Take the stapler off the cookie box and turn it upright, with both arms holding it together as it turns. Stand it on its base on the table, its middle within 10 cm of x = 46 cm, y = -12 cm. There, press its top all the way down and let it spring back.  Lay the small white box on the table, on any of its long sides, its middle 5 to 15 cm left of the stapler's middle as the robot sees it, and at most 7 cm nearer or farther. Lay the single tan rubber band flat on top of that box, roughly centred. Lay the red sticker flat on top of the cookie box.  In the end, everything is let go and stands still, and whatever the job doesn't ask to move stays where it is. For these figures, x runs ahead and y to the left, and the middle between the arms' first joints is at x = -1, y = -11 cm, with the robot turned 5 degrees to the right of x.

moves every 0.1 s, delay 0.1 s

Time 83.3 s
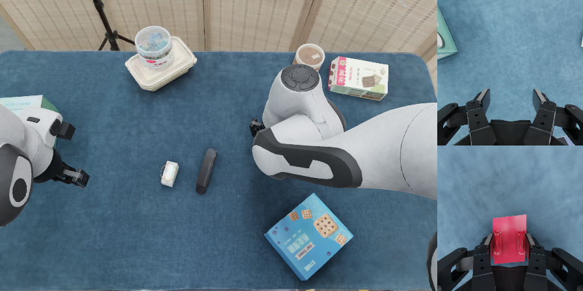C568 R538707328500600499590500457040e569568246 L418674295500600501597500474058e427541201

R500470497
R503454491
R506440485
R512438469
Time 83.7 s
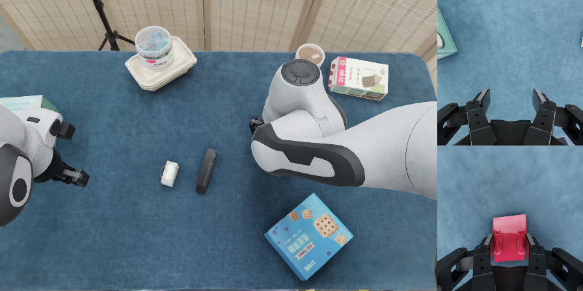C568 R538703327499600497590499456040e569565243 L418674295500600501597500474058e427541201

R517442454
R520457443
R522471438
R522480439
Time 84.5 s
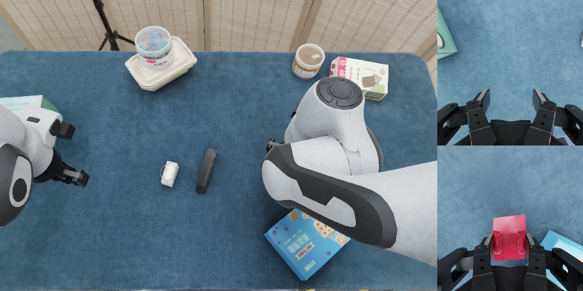C568 R545688303497600495590500456040e563548220 L418674295500600501597500474058e427541201

R523490447505500497490
R524490448505500497490
R525492449505499496490
R525493450506499496490
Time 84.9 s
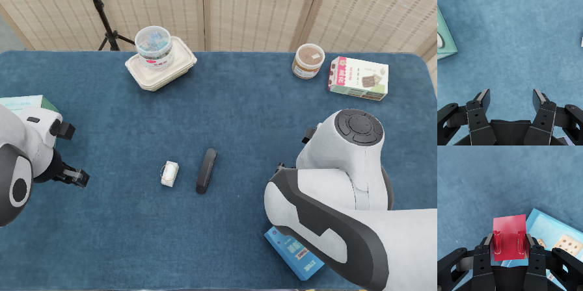C568 R548687290496600494590501456040e556544210 L418674295500600501597500474058e427541201

R524494453506499496490
R522499456506499497490
R522504459506499497490
R518510470506500497490
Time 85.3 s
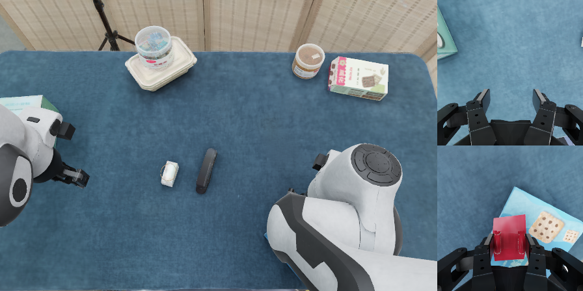C568 R553689274497600494590500456040e549542199 L418674295500600501597500474058e427541201

R515514479505500497490
R511513489505500498490
R507511496505500499490
R506508500504499499490
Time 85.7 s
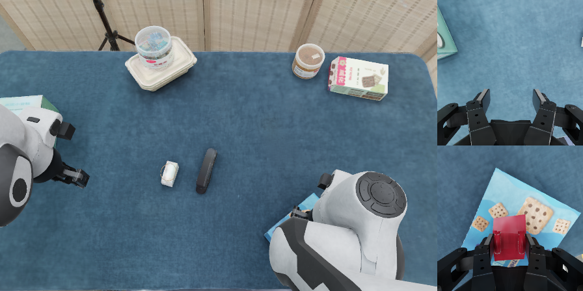C568 R556693267499600496590499456040e548542197 L418674295500600501597500474058e427541201

R505506502504499499490
R506503502503499499518
R507501502503500499518
R508500502503500498518
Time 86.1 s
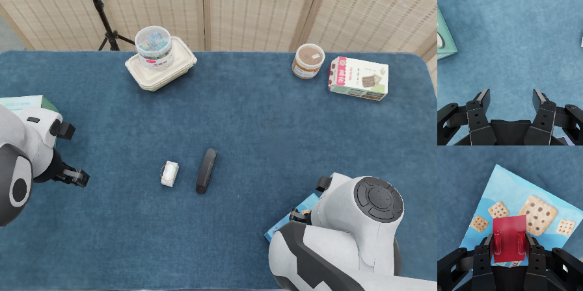C568 R555695267498600496590500457044e549542200 L418674295500600501597500474058e427541201

R508499503503500498511
R508499503504500498500
R506499502503500499500
R504500500
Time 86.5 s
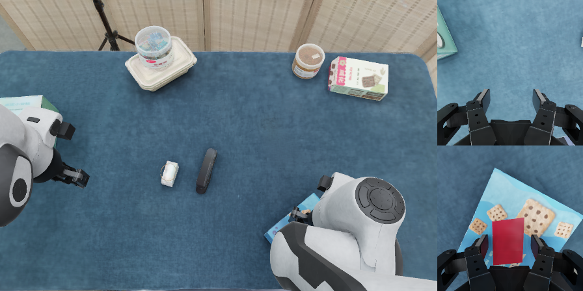C568 R556695268499600497590500457058e550542200 L418674295500600501597500474058e427541201

R502500499
R502499499
hold
hold
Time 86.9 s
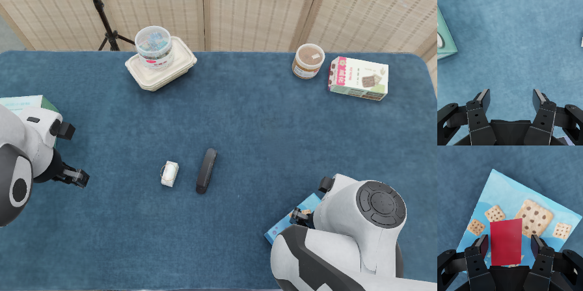C568 R557695267499600499590500457058e550542200 L418674295500600501597500474058e427541201

hold
R501492500
R500486500
R499470500
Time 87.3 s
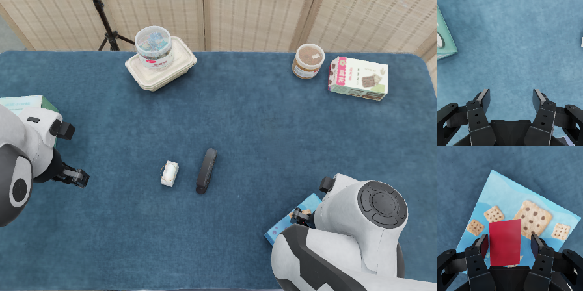C568 R557695268499600499590500457058e550542200 L418674295500600501597500474058e427541201

R497456499
R496444500
R495437501
R494445500
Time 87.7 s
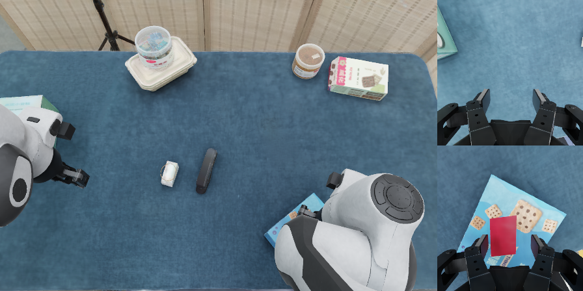C568 R558685268500600498590500457058e544542188 L418674295500600501597500474058e427541201

R494456499
R493472498
R492485497
R491493498
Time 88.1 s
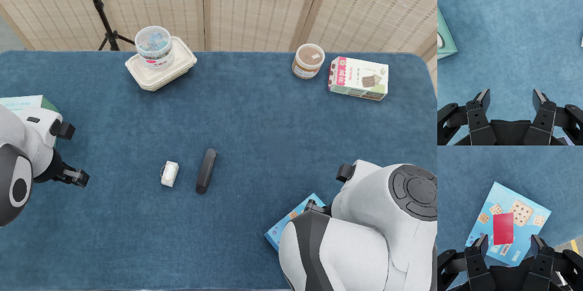C568 R559674268502600500590498457058e537544174 L418674295500600501597500474058e427541201

R491497498498501503500
R491498498498501503500
R491498498498501503500e497501498
R492497500
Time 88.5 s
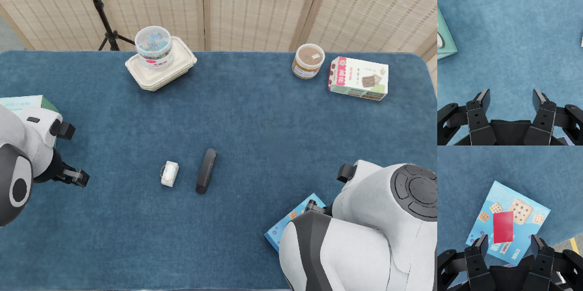C568 R559673267501600499590499457058e537544172 L418674295500600501597500474058e427541201

R494497501
R497497502
R499498501
hold
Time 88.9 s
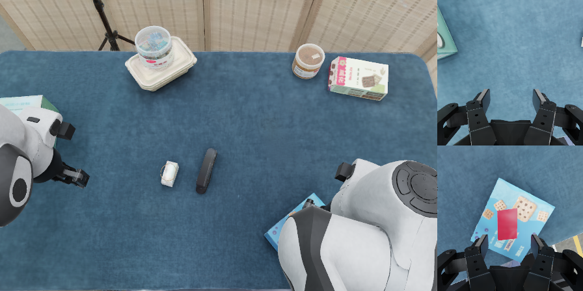C568 R557672268499600498590500456058e537544172 L418674295500600501597500474058e427541201

hold
R502501500
R502501500
R502501500
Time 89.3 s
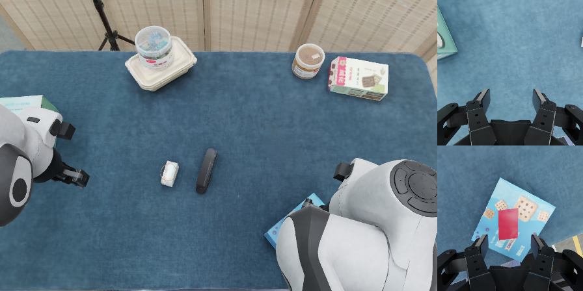C568 R556672268499600498590500457058e536545172 L418674295500600501597500474058e427541201

hold
hold
hold
hold
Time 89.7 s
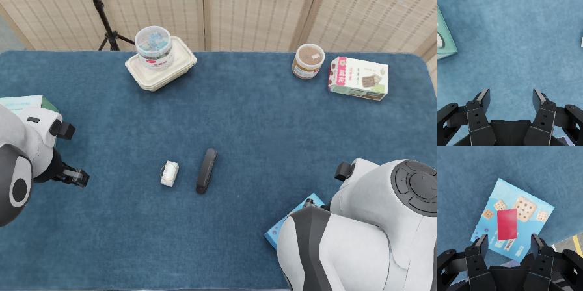C568 R557672268499600498590500456058e536545172 L418674295500600501597500474058e427541201

hold
hold
hold
hold
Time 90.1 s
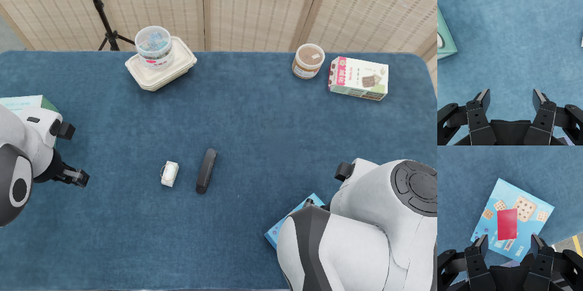C568 R557672268499600498590500456058e536545172 L418674295500600501597500474058e427541201

hold
hold
hold
hold
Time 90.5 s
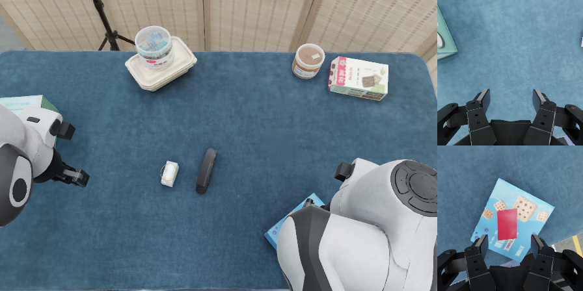C568 R557672268499600498590500456058e536545172 L418674295500600501597500474058e427541201

hold
hold
hold
hold
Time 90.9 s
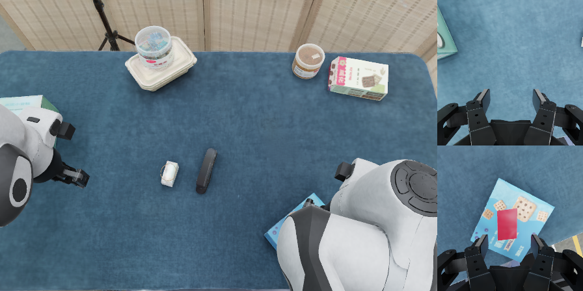C568 R557672268499600498590500456058e536545172 L418674295500600501597500474058e427541201

done
